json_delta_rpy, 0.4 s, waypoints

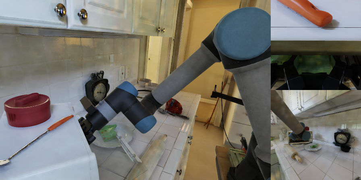R 715 22 101, 69 37 -62, 47 -88 -1, 67. Camera 511 505 469, -3 -95 -31, -100 1 6

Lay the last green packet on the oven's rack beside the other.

{"arm": {"position": {"x": 6.6, "y": 2.4, "z": -7.3}, "rotation": {"roll": -0.1, "pitch": -0.4, "yaw": -0.1}, "grip": 0.32}}
